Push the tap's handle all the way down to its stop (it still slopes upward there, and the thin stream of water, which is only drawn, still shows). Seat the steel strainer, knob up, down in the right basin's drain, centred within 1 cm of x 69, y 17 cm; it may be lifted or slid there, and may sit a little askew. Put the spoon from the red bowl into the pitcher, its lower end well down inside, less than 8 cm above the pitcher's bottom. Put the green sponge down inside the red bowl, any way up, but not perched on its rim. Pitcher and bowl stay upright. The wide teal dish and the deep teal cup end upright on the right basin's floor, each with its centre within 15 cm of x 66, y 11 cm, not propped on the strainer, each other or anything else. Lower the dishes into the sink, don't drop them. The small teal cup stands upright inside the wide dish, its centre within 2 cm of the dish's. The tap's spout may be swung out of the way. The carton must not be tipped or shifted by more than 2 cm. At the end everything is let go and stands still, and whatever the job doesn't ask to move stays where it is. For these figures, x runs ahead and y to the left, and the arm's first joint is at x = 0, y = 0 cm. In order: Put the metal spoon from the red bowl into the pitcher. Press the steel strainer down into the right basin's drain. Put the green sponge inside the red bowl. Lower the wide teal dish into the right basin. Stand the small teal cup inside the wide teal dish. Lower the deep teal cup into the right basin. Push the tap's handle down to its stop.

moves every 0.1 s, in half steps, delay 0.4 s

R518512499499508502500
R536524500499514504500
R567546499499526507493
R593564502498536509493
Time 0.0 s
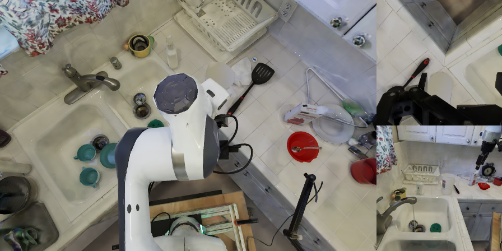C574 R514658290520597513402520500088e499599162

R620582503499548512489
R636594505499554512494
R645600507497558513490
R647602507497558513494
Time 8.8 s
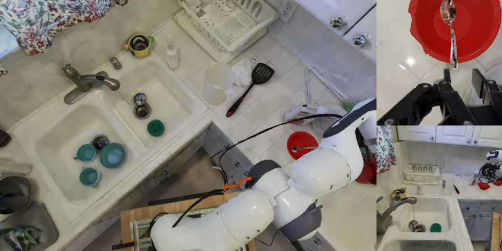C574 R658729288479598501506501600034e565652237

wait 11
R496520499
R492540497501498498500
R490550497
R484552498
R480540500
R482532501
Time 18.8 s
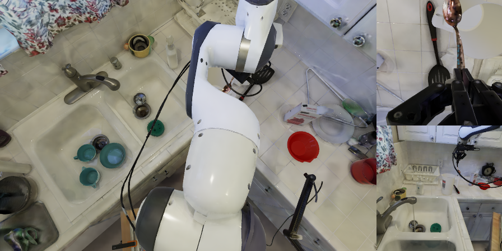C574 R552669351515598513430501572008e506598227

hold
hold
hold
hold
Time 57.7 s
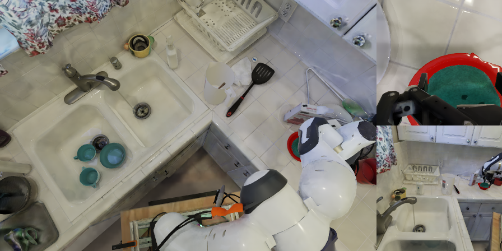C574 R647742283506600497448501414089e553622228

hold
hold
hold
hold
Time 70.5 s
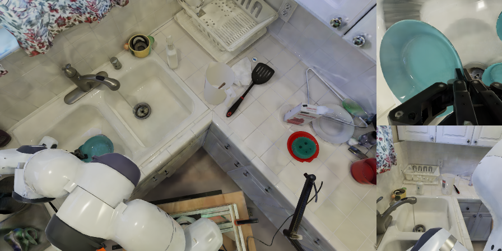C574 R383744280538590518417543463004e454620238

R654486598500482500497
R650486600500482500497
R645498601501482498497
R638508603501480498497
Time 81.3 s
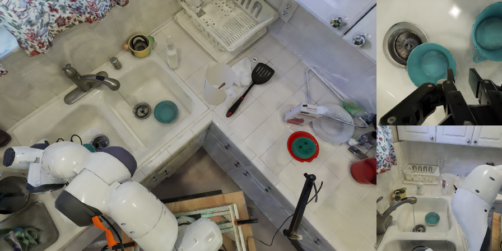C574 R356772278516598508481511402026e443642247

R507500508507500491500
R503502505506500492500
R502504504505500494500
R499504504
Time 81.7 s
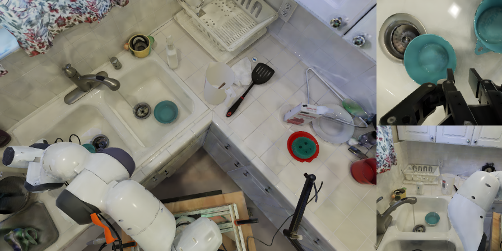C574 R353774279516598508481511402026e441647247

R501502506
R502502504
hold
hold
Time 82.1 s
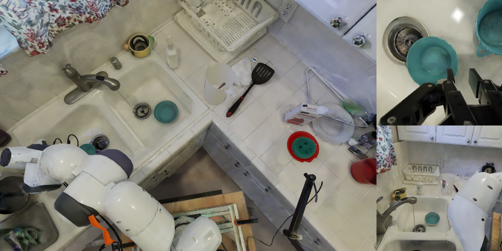C574 R354774279520598510482513403026e440647246

hold
hold
R500522497497500500500
R497548498494500501500
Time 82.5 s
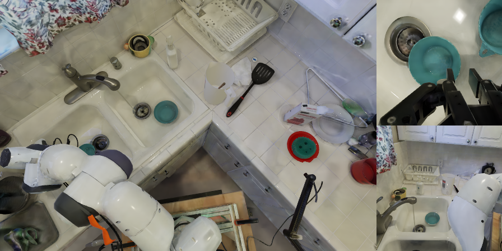C574 R354774280521597510482514403026e439648246

R497568498494500501500
R494582501492500501500
R492580504
R491572505
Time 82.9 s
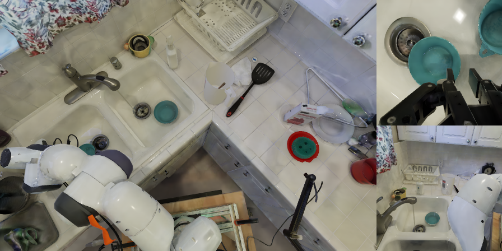C574 R354775280521597510481514403026e439649246

R489562507499494504500
R488554509501494506500
R487540507501494506500
R487530507499494507500
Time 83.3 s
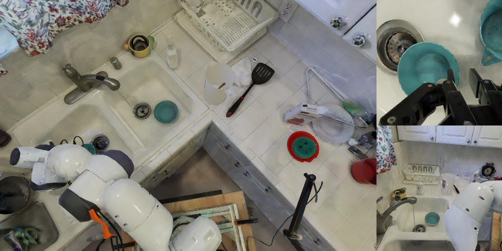C574 R356786279523597507480511403026e438656247

R485518506499494507500
R483510505499494507500
R483506505499494507500
R483506505499494507500
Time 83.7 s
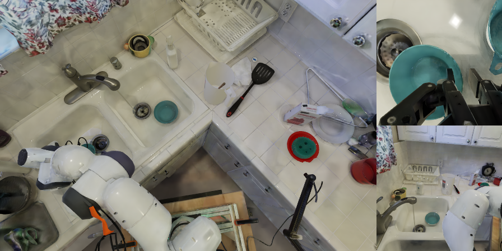C574 R357793279524597507480512403026e437662248

R485506503501494506500
R485506503501494506500
R489506501
R493504502
hold
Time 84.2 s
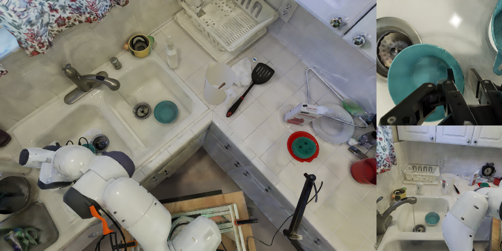C574 R357794280523597507480511403026e436663248

hold
hold
hold
hold
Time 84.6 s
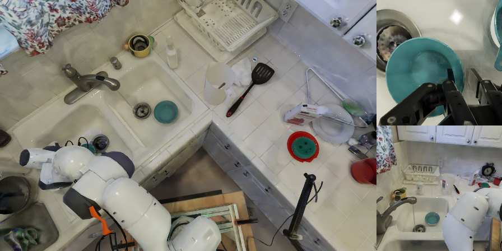C574 R355795280521598508482511402026e436663247

hold
R501500498498502499474
R501500498498502499474
R501500498498502499478
R501500496498502499488
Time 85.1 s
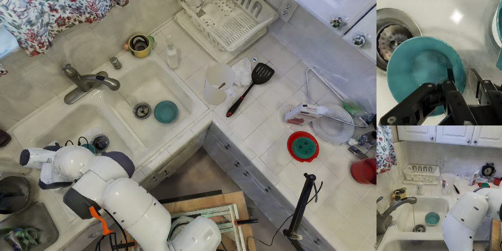C574 R355795280521598508482512402026e436663247

R502502494498502499493
R505504491498500499494
R506504489498500499494
R506504489
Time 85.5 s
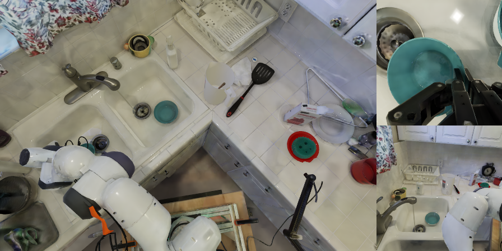C574 R355795281520598508482512402007e436663247

R506504489
R506504489
R506504489
R506504489
R506504489
R506504489
R506504489
R506504489
R506504489
R506504489
R506504489
R506478492
R504450495
R514416496
R526390493
R568368488497504495500
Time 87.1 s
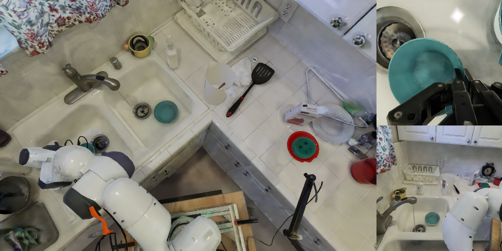C574 R354794281520598508482512402007e436663247

R608352488498506493500
R641340489498508493500
R662334485499510492496
R673334481501510493496
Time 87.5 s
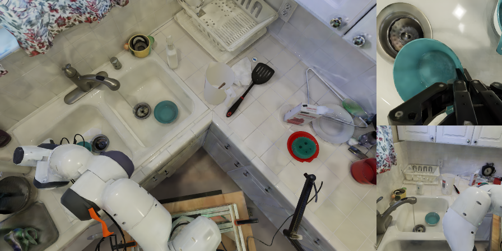C574 R352786283518598510482513403004e438657248

R675338478503510492496
R683354484503510492496
R689368493505508494497
R698394510504510495497
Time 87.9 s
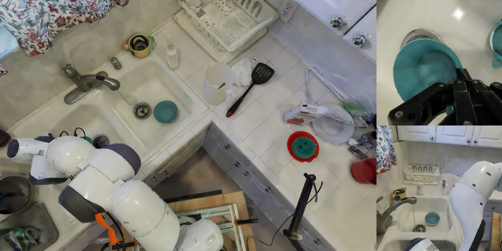C574 R364766286518598509479513403004e448638248

R701416523505510497496
R701444536505512497496
R697464543505512497497
R693480550504512498497
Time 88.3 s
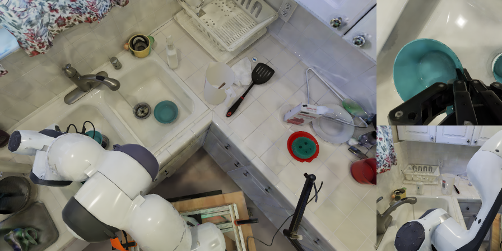C574 R385745289521597509474515405004e463617243

R687490553504512498497
R682492556504510498496
R678492556504510498496
R674494557504510498496
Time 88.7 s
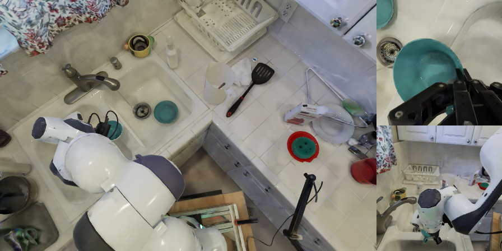C574 R412737299523597511468518407004e477606236

R671496561505510497497
R662512566507510498496
R654530570508512496497
R624564569505510497497
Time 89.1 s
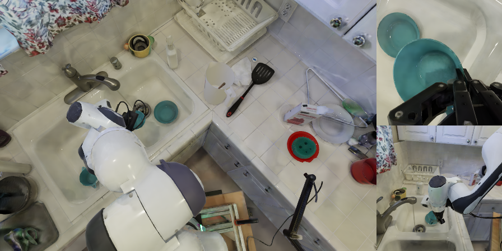C574 R438737312524596511462520409004e484603234

R591596569504508498497
R542634569501508498496
R508662570503510500496
R479670565503510500497
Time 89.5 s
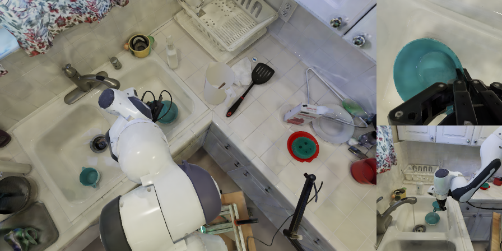C574 R462738325526596513456523413004e490603236

R463670560503508500496
R463640550503506500497
R468610544503506500497
R481566534504504498497e473560537
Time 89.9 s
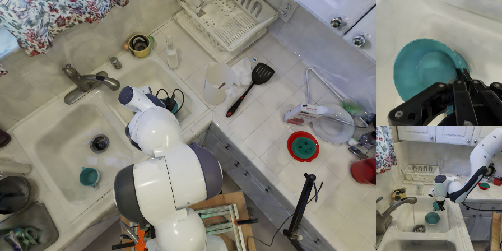C574 R471755334527595513454525415004e491612249

R491532524e482530516
R497508513
R499498504
hold
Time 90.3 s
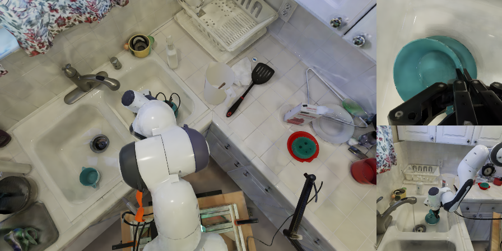C574 R466776340528595512452524416004e487628262

R504498495
R504500495
R504500495
R502500494
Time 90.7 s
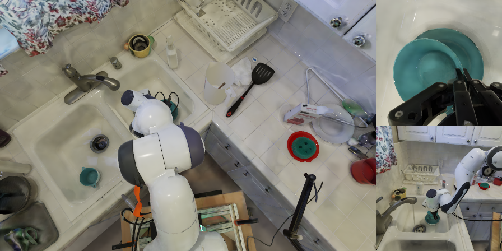C574 R465778343528595513452526416004e485631264

R501500493
R501500493
R501498496
R501498496
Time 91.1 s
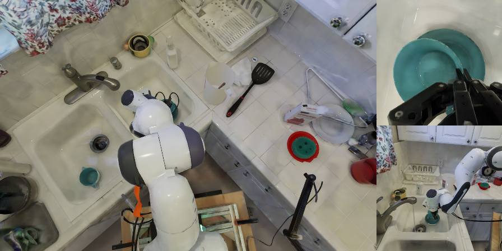C574 R465778343529595513451526417004e485631264

R501496498
R501496498
R501496498
R501496498
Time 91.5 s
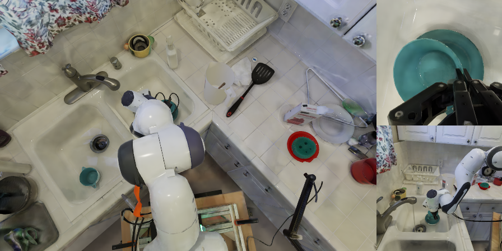C574 R465779343529595513451526417004e485631264

R500496500
R500496500
hold
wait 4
R503520500501500496496
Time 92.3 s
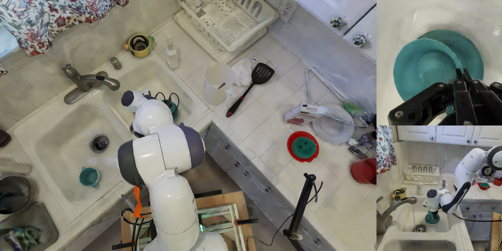C574 R465778343528595513451526417004e485631264

R504540498501500488497
R504558498503500487497
R500574500501500486497
R498574506501502488497
R499568514502502491496
R500558520502502494496
R500548523
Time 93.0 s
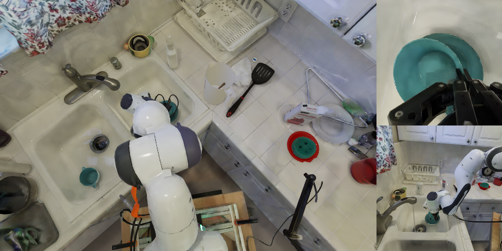C574 R466781341532594514453529417004e483633264

R498536522
R498526519
R496520518
R498518516
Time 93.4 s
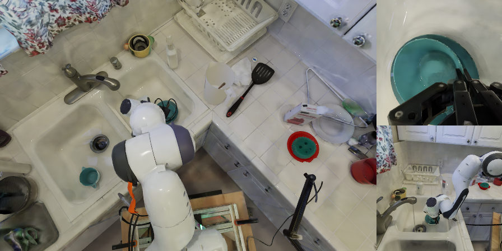C574 R466789340536592514453531417004e479638266

R498518516
R499518514
R499516512
R499514507
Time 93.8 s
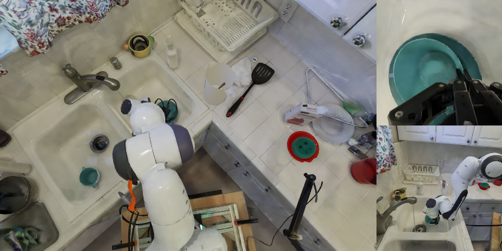C574 R466790340536592514453531417004e479640267

R499506504
hold
R502496501
R504494498
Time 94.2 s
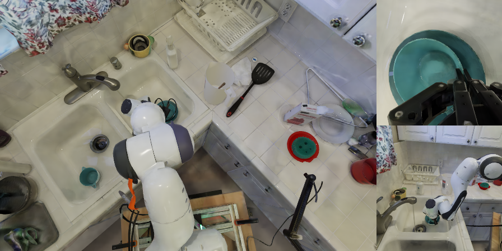C574 R466792342536592515453532417004e479641268

R502496497
R501496496
R501496496
R501496496
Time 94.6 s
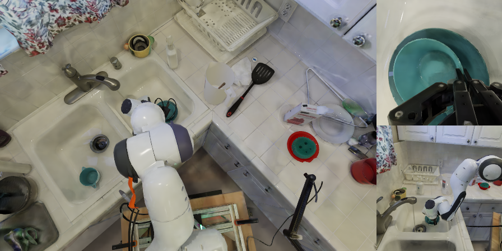C574 R466793343536592515453532418004e478643269

R501496496
R501496498
R500496497
R500496497
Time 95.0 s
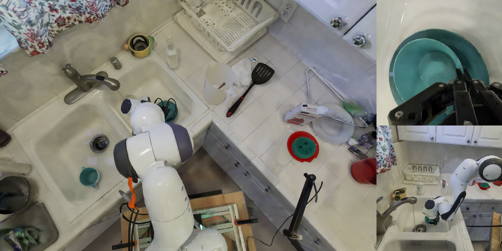C574 R466793343537592515453532417004e478643268

R500496497
R500496497
R500496497
R500496497
R501498496
R501498496
R501500496
R501500496
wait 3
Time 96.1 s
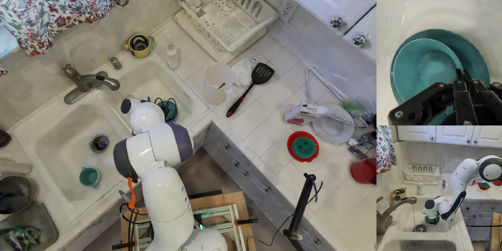C574 R466793343537592515454532418004e478643268

R500500500500500500515
R500500500500500500514
R500500500500500500513
hold
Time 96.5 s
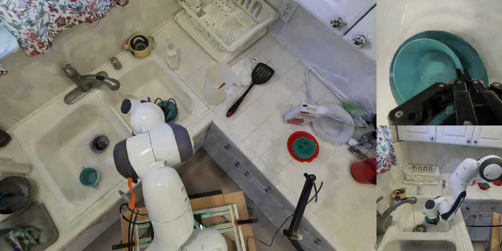C574 R466793342537592515454532417004e478642268

hold
hold
hold
hold
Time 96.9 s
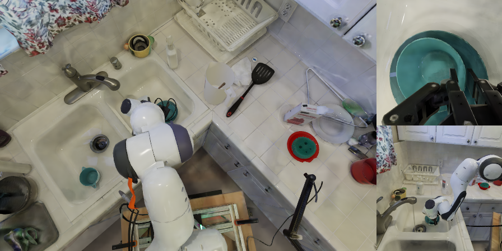C574 R466792342537592515454532417019e478642268

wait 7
R490478497
R479454491
R466422476498498503500
R457396461
R449374435492498507500
R444362416490498510500
R443356401487496513505
R445354396487494513505
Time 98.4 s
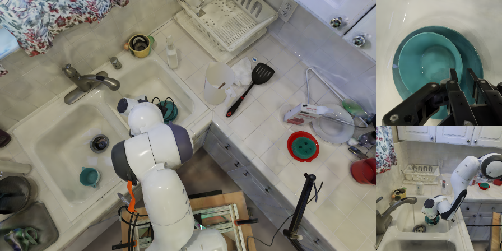C574 R462787342536592516454532417019e478638266

R441360390484494513505
R437368389484494513500
R422384385485492516500
R411398387482490519500
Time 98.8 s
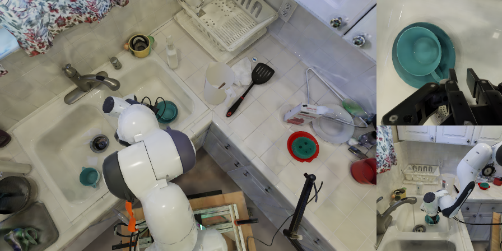C574 R452768332532594513453528416022e480623257

R397424386481488524500
R387444391479488527500
R378472396478488528500
R370494403478488528500
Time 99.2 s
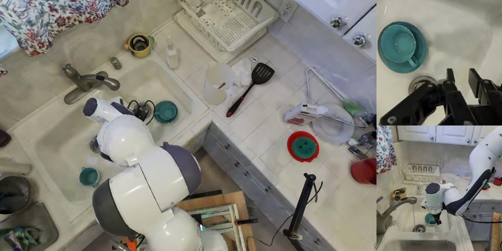C574 R439749316525596508454519413026e482609243

R364518414478490528500
R355538422479490530500
R345562435483492528500
R337582446486494524500
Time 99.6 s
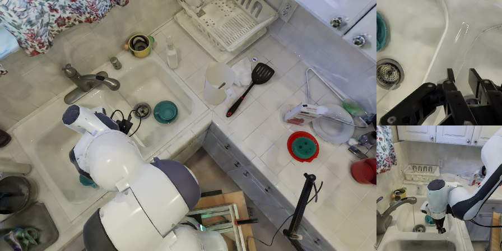C574 R421741297514599499457505410026e481604235

R332598455488498521500
R330610463490500520500
R342616478492502517500
R353618489494502513500
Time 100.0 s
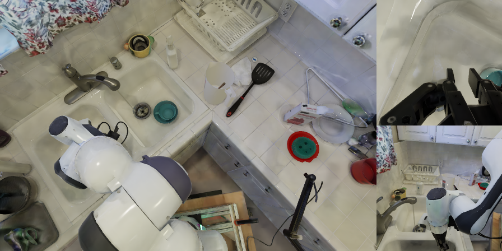C574 R403744282505599491463494407026e477606237

R376602502496502512500
R394586508499502512500
R424560519500504510500
R449538526502504507500
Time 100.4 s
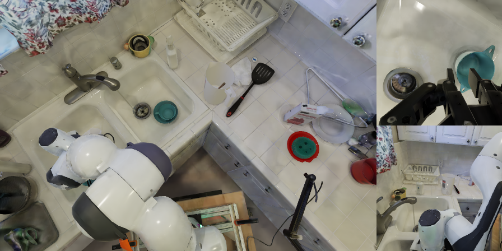C574 R383757271499599485465486407026e468617245

R465524531505504507500
R474516530505504507500
R476514527503502505500
R479514524503502505500
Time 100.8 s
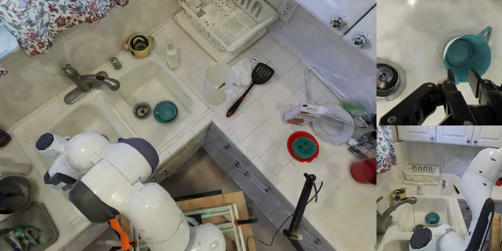C574 R372767268497598482466482408026e460627251

R480514520503502505500e484514498
R486514512
R492508504
R496502499
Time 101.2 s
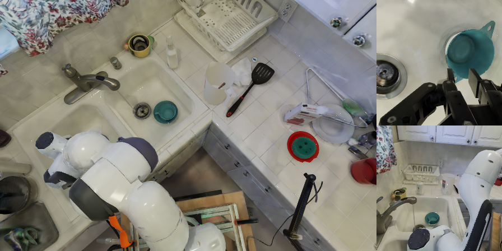C574 R370768270496598483465482408026e459629251

hold
R501494498
R501496498
R504496498
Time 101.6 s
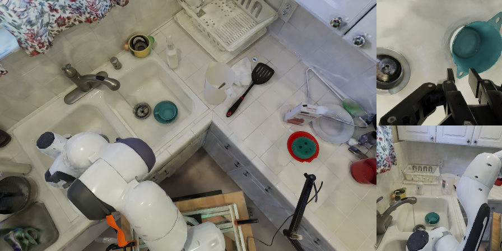C574 R368770272494599485465484408026e457631251

R504496498
R504496498
R504496498
R504496498
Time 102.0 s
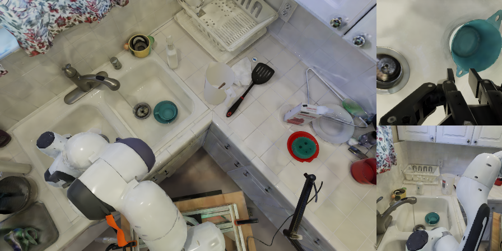C574 R367770272494599484464483408026e457631251

R504496498
R504496498
R504496498
R504496498
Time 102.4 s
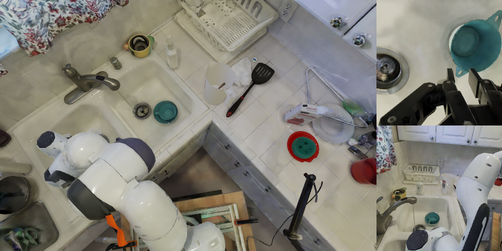C574 R367770272494598484465483408026e457631251

R504498498
R504498498
R504500498
hold
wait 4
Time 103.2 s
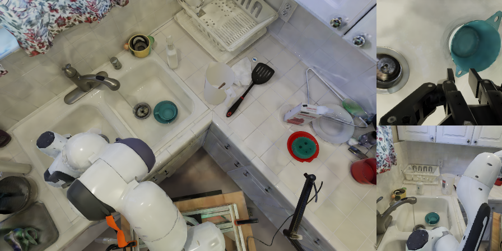C574 R368770272494599484465483408026e457630251

R508522496
R517546491
R523568487
R520584485500500503500
R510586485
R500582487
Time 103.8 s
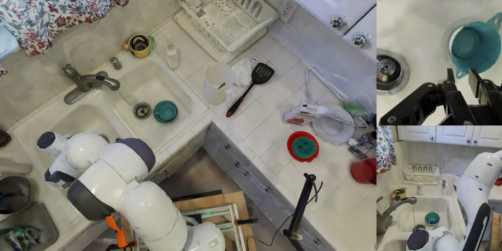C574 R369771271494599484465483408026e457631251

R493572489
R486566492
R482554496
R480546500
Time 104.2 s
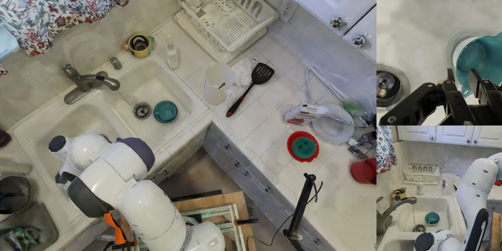C574 R373780269494598484464482408026e456633252

R479534504
R479526507
R481522508
R484520508
